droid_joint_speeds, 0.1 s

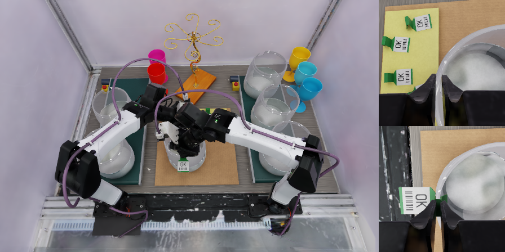R joints 61 93 86 -52 -20 -22, 146 51 196, -6 60 -80, 100 -1 -9, 8. L joints -30 86 65 -27 43 46, 283 33 177, 9 -84 -54, -99 -2 -14, 7. Camera -169 8 955, 49 2 -87, -1 -100 -2

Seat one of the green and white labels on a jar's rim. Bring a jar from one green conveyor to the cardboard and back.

[-0.01, 0.00, 0.01, -0.01, -0.01, -0.01, 1.00, 0.00, 0.00, 0.00, 0.00, 0.00, 0.00, 1.00]
